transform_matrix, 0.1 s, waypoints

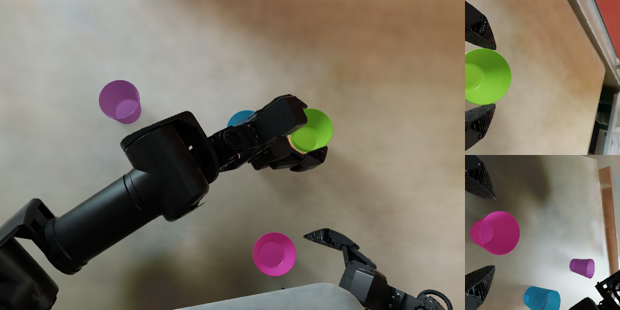R 189 -86 113, 26 75 -61, 94 -33 0, 92. L 431 -113 125, 38 -69 -62, -87 -49 0, 77. Camera 186 16 1046, 19 2 -98, 9 -100 0
right matrix: 0.197 0.945 0.262 0.189 0.578 -0.327 0.747 -0.086 0.792 0.004 -0.611 0.113; gripper: 0.092
left matrix: 0.303 -0.873 0.383 0.431 -0.538 -0.489 -0.687 -0.113 0.787 0.002 -0.617 0.125; gripper: 0.077

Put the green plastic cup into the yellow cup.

right matrix: 0.198 0.944 0.262 0.189 0.577 -0.329 0.747 -0.086 0.792 0.003 -0.610 0.113
left matrix: 0.305 -0.872 0.382 0.429 -0.540 -0.489 -0.685 -0.113 0.784 0.003 -0.621 0.115; gripper: 0.065
